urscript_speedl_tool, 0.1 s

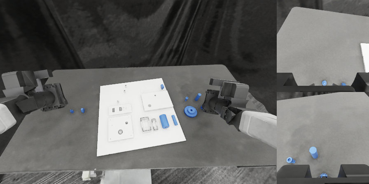R 318 508 293, 14 67 73, 98 0 -18, 12. L -357 449 280, -16 70 69, 97 0 23, 38. Camera 544, -2 79 61, 100 2 0

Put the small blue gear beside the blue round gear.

speedl(in_tool([-0.012, 0.001, 0.008, 0.00, 0.00, 0.00]), a=5) # right
rq_move(255) # right
speedl(in_tool([0.000, 0.000, 0.000, 0.00, 0.00, 0.00]), a=5) # left
rq_move(124) # left
